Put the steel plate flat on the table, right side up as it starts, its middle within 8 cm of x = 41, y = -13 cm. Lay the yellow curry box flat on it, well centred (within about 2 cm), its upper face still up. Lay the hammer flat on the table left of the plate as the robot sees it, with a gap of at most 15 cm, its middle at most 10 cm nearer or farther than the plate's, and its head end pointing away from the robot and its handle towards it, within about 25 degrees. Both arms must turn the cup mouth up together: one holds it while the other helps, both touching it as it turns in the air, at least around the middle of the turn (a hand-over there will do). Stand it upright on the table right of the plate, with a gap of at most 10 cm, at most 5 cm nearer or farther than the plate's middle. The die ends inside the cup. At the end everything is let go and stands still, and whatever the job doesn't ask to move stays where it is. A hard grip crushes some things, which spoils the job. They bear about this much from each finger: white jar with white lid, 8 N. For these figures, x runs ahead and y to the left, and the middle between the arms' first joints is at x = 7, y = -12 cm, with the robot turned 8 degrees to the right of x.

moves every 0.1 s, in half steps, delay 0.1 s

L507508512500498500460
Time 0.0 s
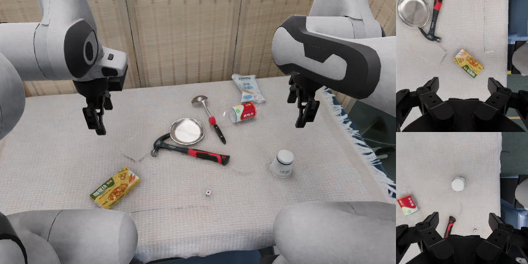C549 R567637379499600500502500400085e570553261 L443638374501600498502498400085e446553257

L514518522500496500460
L528534544500492500460
L541550563500488500468
L550560572498486499483
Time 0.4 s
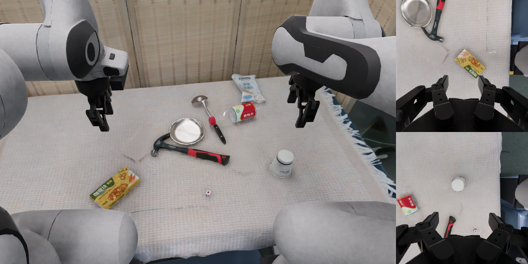C549 R567637379499600500502500400085e570553261 L443639376500600500504500400048e446552259

L557566577495484497493
L558566580495484497500
L558564584495484497500
L548550567495488496500
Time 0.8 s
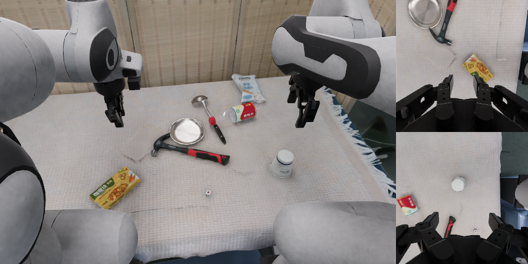C549 R567637379499600500502500400085e570553261 L449647386499600500510500401036e446548271

L548550567495486496500
L550552568497486496500
L554558574499484497500
L547550560497488496500
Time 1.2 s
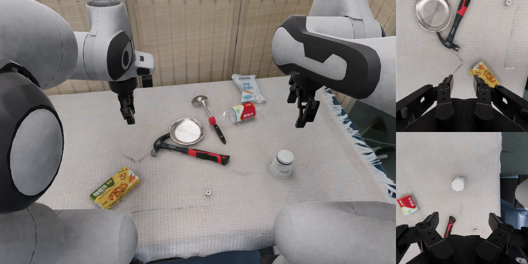C549 R567637379499600500502500400085e570553261 L454654395499600500516500401036e447545284

L548556562497486496500
L546558566497486496500
L549564574499484497500
L543554560498488499500
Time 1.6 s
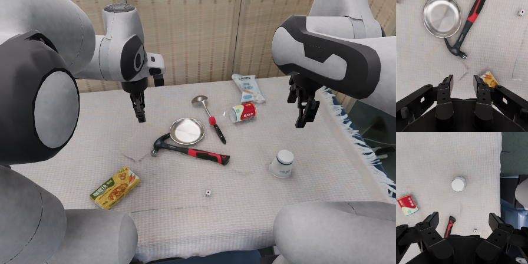C549 R567637379499600500502500400085e570553261 L460661403500600500522500403036e447545296

L544558562498488499500
L544560567497488501500
L545564574499486502500
L537556562499488502500
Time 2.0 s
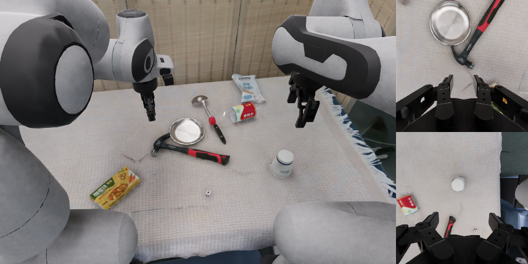C549 R567637379499600500502500400085e570553261 L465668411501600499528499404036e448547308

L540560565499488502500
L540564565499488502500
L544568571499486502500
L538558560499490502500
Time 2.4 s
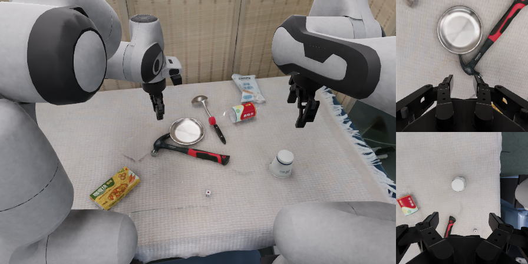C549 R567637379499600500502500400085e570553261 L470675419501600499534499406036e448550320

L539564563500490500500
L540566565500488500500
L542572571499486502500
L534560560499488502500
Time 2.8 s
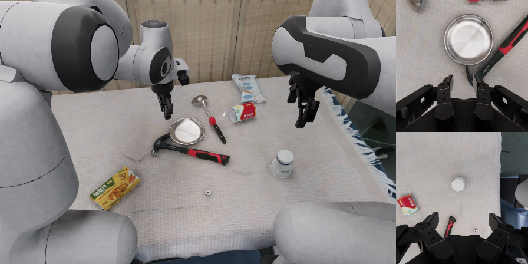C549 R567637379499600500502500400085e570553261 L475682426501600499539499408036e449555331

L532560559501490503500
L527556555501490503500
L525552551501490503500
L522546548501492503500
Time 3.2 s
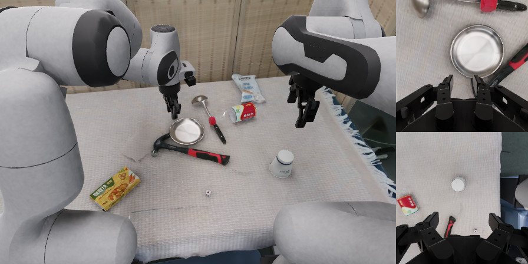C549 R567637379499600500502500400085e570553261 L480690433501600499544498410036e451561340

L518542542501492503500
L514534535503494504500
L511530529503494504500
L510526527503496504500
